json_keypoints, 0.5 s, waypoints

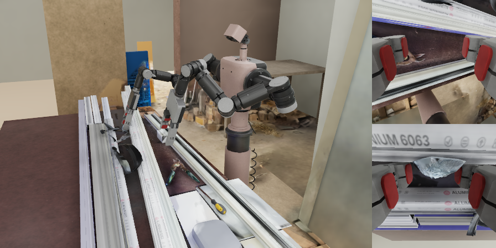R 593 -572 33, 34 -4 -94, 11 99 0, 85. L 479 75 193, 13 -41 -90, -6 -91 40, 106. Camera 946 1678 866, -32 -88 -34, -94 34 0
{"right": {"points": [552.0, -566.9, 145.4, 587.1, -623.9, 32.8, 599.0, -519.6, 32.7]}, "left": {"points": [463.3, 124.3, 301.2, 474.9, 17.8, 218.2, 483.1, 132.8, 167.4]}}

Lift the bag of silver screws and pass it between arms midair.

{"right": {"points": [560.0, -565.6, 144.3, 587.5, -622.3, 29.3, 599.1, -517.4, 28.8]}, "left": {"points": [463.5, 126.6, 300.3, 475.3, 20.5, 217.0, 483.2, 135.3, 166.6]}}
